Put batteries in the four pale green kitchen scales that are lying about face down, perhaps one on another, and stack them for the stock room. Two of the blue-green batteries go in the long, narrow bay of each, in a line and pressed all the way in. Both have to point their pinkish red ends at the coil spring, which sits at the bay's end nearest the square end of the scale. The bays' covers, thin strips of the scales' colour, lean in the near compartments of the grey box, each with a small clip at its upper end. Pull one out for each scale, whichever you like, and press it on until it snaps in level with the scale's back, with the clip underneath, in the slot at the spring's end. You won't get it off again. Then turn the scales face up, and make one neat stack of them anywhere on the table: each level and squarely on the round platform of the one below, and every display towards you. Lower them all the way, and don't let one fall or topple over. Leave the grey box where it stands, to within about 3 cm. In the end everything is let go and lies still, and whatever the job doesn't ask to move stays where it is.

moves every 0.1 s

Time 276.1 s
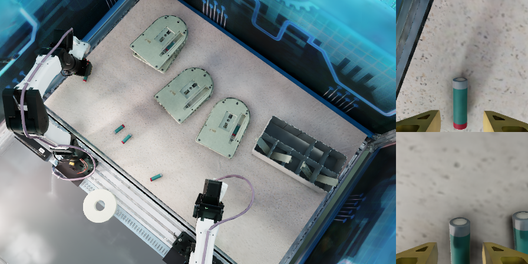C578 R509816250509599509591495459026 L385807381507596526597500474026

R505510513503499499500 L496505491
R505507512503499499500 L497505493
R505504511503499499500 L499504494
R505502510503499499500 L500503496
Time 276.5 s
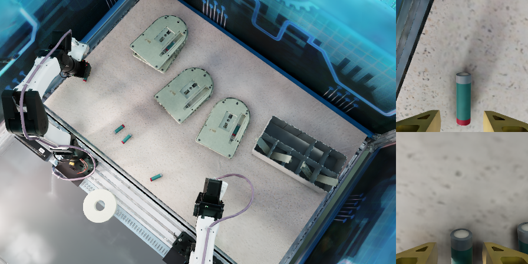C578 R510818251510599510591495459026 L384807380507596526597500474026

R504502508 L500503496
R504502508 L500503496
R504502507 L500503496
R503502506 L500503496
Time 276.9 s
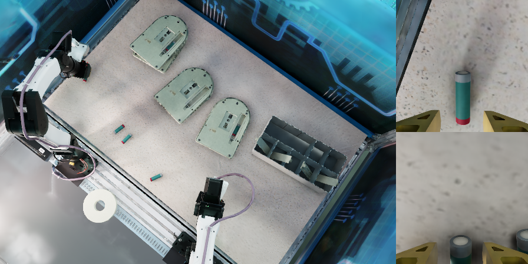C578 R510818252510599511591495459026 L384808380507596525597500474026

R502501505 L500502498
R501501503
hold
hold
